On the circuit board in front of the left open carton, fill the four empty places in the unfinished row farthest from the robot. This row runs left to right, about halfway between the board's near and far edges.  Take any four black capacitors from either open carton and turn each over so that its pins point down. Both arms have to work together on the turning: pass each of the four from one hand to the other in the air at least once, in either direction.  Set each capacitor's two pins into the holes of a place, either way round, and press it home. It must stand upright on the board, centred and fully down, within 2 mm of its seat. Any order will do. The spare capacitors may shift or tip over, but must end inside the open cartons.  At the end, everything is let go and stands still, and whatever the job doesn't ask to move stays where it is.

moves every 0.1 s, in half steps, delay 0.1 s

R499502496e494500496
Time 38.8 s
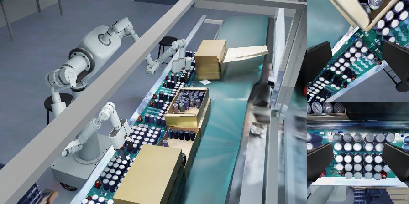C535 R468787548526596493469501405088e393779553 L552780737500600500411500455088e505764775

R490508478497500499500e474498486
R481514462497498497500e450496473
R472518448495496498500e429488461
R463518437493494498500e410480449
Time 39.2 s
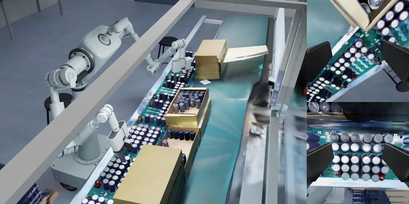C535 R466789544528596492471501404088e386778549 L552780737500600500411500455088e505764775

R456514428492492496500e392466440
R448508425492490494500e377450433
R447500425492486494500e369432429
R448488429490484495500e370410424
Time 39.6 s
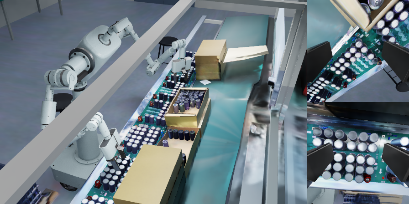C535 R458791531534594491479498402088e364769536 L552780737500600500411500455088e505764775

R451472439492482494500e376386423
R460458452494478494500e386366423
R472448469495476493500e406346425
R488438489497474492500e431330429
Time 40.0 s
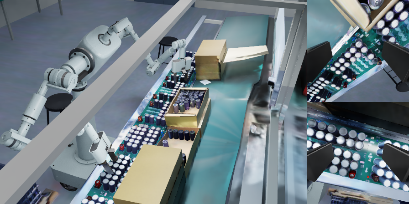C535 R451783521542591494495496400088e339744520 L552780737500600500411500455088e505764775

R504432511500472494500e459320432
R521432535504470494500e493316437
R535434558507470495500e523320443
R544440578511472496500e551330453
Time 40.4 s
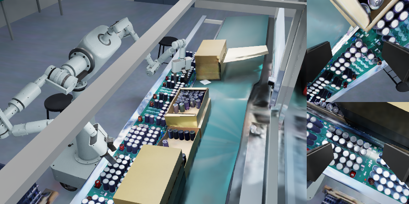C535 R454768528548587508516500401088e333707506 L552780737500600500411500455088e505764775

R553444592515474495500e572342464
R554460613518476498500e595364469
R553468617518478498500e608384477
R552476620519480500500e616406485
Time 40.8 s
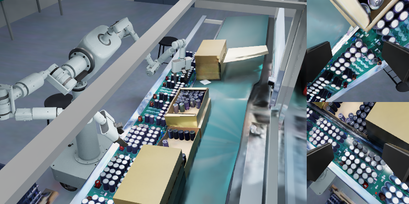C535 R466757549548583528533513406088e348676498 L552780737500600500411500455088e505764775

R546484615520484502500e618428493
R540490609518488502500e609446498
R531496595516490503500e596462503
R524498581513492502500e580476504
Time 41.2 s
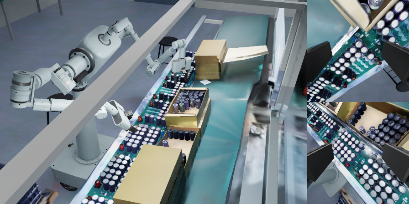C535 R476753573544578545541527413088e370661497 L552780737500600500411500455088e505764775

R516500558509494501500e559486505
R510500535504496501500e535492503
R505500513e515498501
R501500504
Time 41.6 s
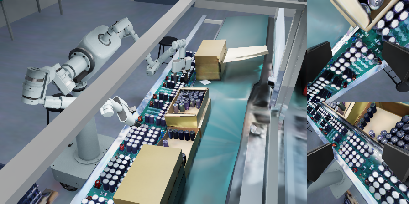C535 R478753583542575551543533416088e382657497 L552780737500600500411500455088e505764775

hold
R503498503
R503498503
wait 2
R507510495496498501500e515500501
R523534481486494507500e553496505
R547560465473490514500e600496514
R573580460462488518500e643506527
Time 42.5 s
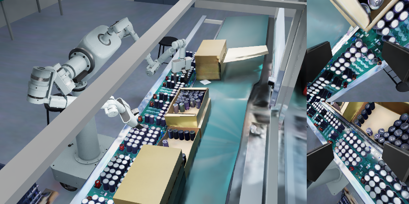C535 R482758580538581546545528415088e391658499 L552780737500600500411500455088e505764775

R598594466456490520500e674526543
R616598485457492517500e689552561
R624598514460496514500e684576580
R619594543465502510500e669596596
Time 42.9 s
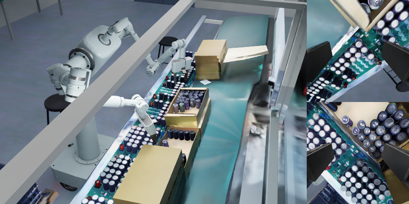C535 R505778573523596518547505412088e425665509 L552780737500600500411500455088e505764775

R601586566473506507500e642606603
R575574576481510507500e608602598
R549558568487510505500e575582582
R525534546492506503500e541550551
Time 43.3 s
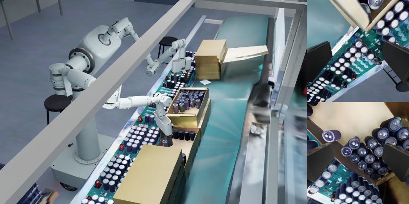C535 R524794584518598497541489410088e453684528 L552780737500600500411500455088e505764775

R508514523e515520520
R502504506
hold
hold
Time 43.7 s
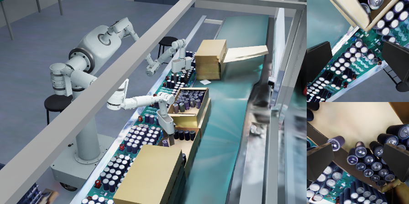C535 R527798589517598494540488409088e458690534 L552780737500600500411500455088e505764775

hold
R502508499500498500460
R506516498500498500460
R507518495500498500474
R507518495500498500492
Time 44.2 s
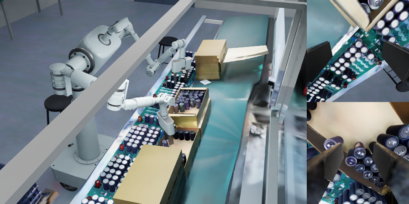C535 R527800588517598494541488409050e458691534 L552780737500600500411500455088e505764775

R507518495
R507520495500498500500
R506522498 Le495506485
R502524499 Le494506483
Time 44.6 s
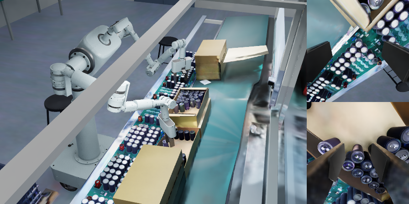C535 R529803587518598495542488410045e458694534 L552780737500600500411500455088e505764775

R502524499
R504524499
R504522501
R502522499
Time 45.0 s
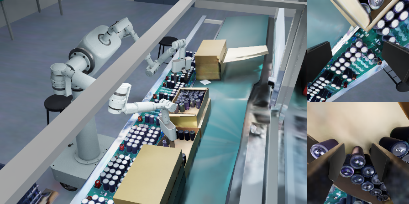C535 R530808586518598495542488410045e459697535 L552780737500600500411500455088e505764773

R494520496
R489520491
R485516488
R485514488 Le495504485
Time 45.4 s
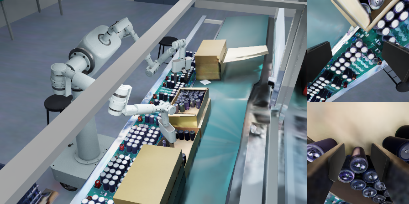C535 R529813586518598495542488410045e459699535 L552780737500600500411500455088e504764773

R489510491 Le494504483
R492506494
R497502497500500500479
R500500500500500500479
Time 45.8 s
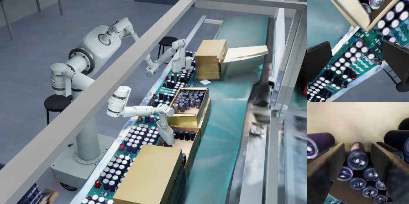C535 R527814584518598495542488410040e457700534 L553780737500600500411500455088e504765771

R500500500500500500490
R500500500500500500490
R500500500500500500490
R500492500
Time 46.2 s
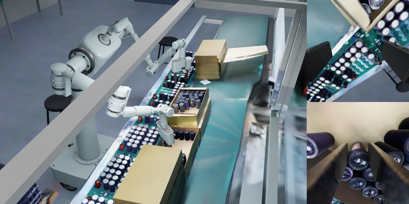C535 R527814584518598495542488410034e457699534 L553780737500600500411500455088e504765771

R499482503
R499478503
R499476503
R499474503 L495494491496504499460
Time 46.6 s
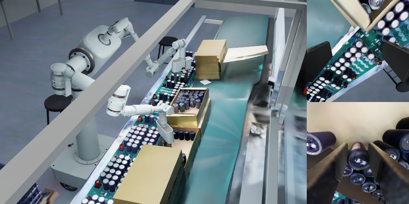C535 R526812584518598494542487410034e457698533 L553780737500600500411500455088e504765771

R499474503 L490488484491508499460
R499474503496484501490 L490486482489510500478
R497474503494466502490 L490484482489510500495e492504477
R497474503494466502490 L490484482489510500500e493506475
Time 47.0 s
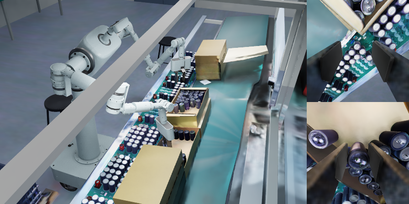C535 R526806585517598494551486415034e457694532 L551777734500600494408498460050e503765770

R499474503494472502490 L489486481487510500500
R499474503498486501490 L490486482489510500500
R499474503 L490486482489508500500
R498474505515500495490 L490486482489508500500
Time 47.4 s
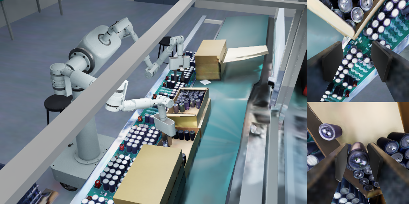C535 R525801585517598494564485425034e456691531 L548775730499599486406495467048e502766766

R498474507532500489490 L490486482489510500500
R497474499534500488490 L489486481489510500500
R496474499534500488490 L490484482489510498500
R497484497519502493490 L494490489493506498500
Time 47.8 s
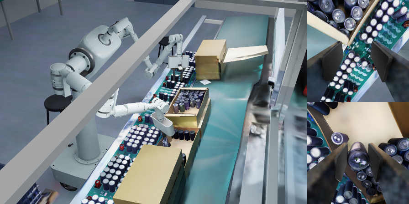C535 R525795587525596516564497423034e446691520 L546772726498597478403493475048e501767764

R496486495519502493490 L494492489494504500500
R498476507532500489490 L492488484492508501500
R495486498520502495490 L495492491496506499500
R498498494
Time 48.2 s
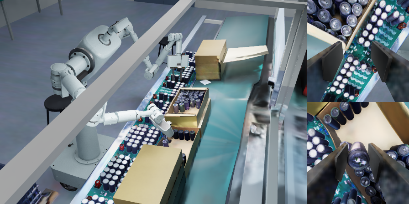C535 R524791587530589533564506423034e436695511 L544770724498596473402492480048e501767762

Le497502491
Le497502491
hold
hold
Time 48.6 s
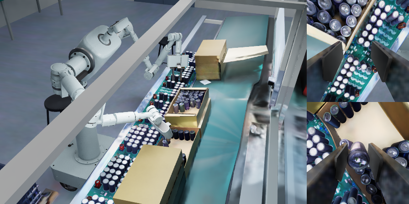C535 R524791587530589533563507423034e434697510 L544770724498596472402492481048e501767761

hold
R483498536510496499490e492516496
R441482618533490497490e473558488
R402448682554484496490e448596484
R387412686564484495490e431608484
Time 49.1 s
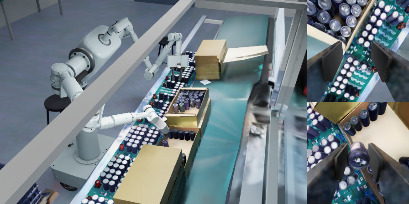C535 R516786605530581550568519429034e430704509 L544769724498596472402492481048e501767761

R399400641557490493490e430592486
R435430575534494495490e449558492
R476474523512498498490e480522496
R495496504
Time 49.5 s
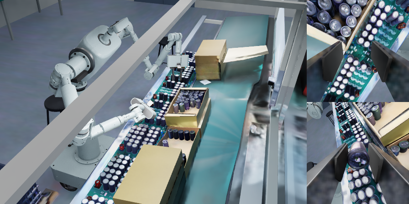C535 R498770631528558576574538445034e419720506 L544769724498596472402492481048e501767761

hold
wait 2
L489510463494508500500e487508488
L457532375480526498500e454528459
L404546279463546498500e416546428
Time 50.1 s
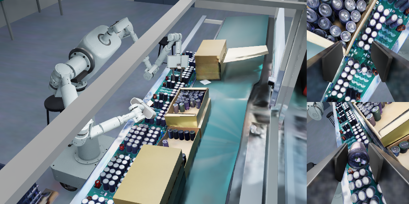C535 R498770631528558577574538444034e418720506 L543770716498595468401493486048e498768757

L350532226449554501500e386550408
L321496228443552501500e376538405
L331466277448540501500e390524420
L386464366465522504500e427510449
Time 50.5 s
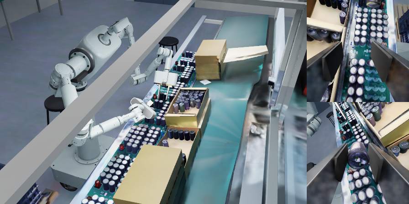C535 R498770631528558577574538444034e418720506 L512773660481577438403498526048e478776741

L454484453486508503500e472502480
L491498493
hold
hold
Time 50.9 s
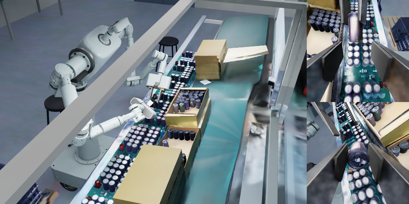C535 R498770631528558577574538444034e417722506 L502769648476569431405500533048e469778736

hold
R501500504513500495490 L496504495491500503500
R500500506526500491490 L494508489479500507500
R496506506531500491490 L492512490476500510500e484524565
R496506508533500491490 L493514492476500510500e491524577
R499506509535502490490 L494518496477502508500
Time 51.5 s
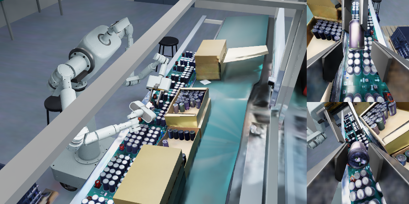C535 R498769633531540587578541453034e409733508 L501770645473556422406500533048e464781743

R497506510535502492490 L493514492475500509500
R497506510535500492490 L492512490474498511500e477514557
R500504511535500490490 L494512489474500511500e488512563
R499504509529502492490 L494514496482502508500
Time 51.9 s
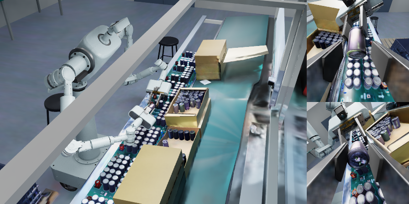C535 R498769634534513593582545464034e398751517 L500772643470537412406501533048e459785753

R499504509523500494490 L496510495486500507500
R500502506512500498490 L499504496491500503476e496502520
L499502498499500503476e507502519
L501504502502500499490
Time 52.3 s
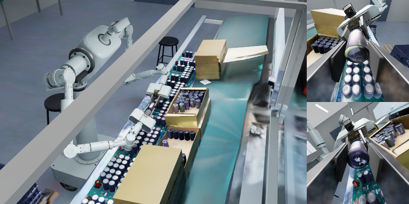C535 R498770636534499594583547470034e393761525 L499773641468527409406500533035e456786758

L500500500500500500490
L498500501500500500490
R499500498500500500520
R499500498500500500520
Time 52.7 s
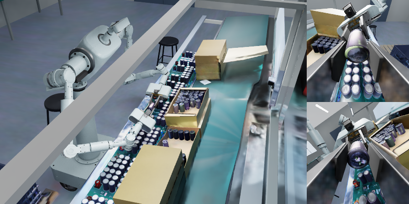C535 R498770636534499594583547471040e393760525 L499773642468527409406500533035e457786759

R497500492498500501508 L503500508504500499490e519500525
R495500487494500502500 L505498515506500498490e528498533
R494498483483500506500 L507498521515500495490
R492496482477500508500 L507494521523500492490
